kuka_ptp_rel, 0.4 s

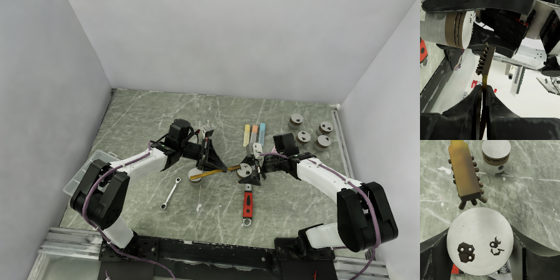R joints 16 83 42 -16 -65 -55, 243 -90 109, -1 94 -35, 100 2 1, 55. L joints -30 98 56 7 64 -66, 233 -22 183, -14 -96 -24, 9 -25 96, 6. Camera -109 26 901, 53 0 -85, -1 -100 0

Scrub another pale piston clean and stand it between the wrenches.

R: GRIP(14.5)
L: PTP_REL {A1 0.07, A2 0.11, A3 0.13, A4 -0.45, A5 0.08, A6 0.45}
L: GRIP(0.0)
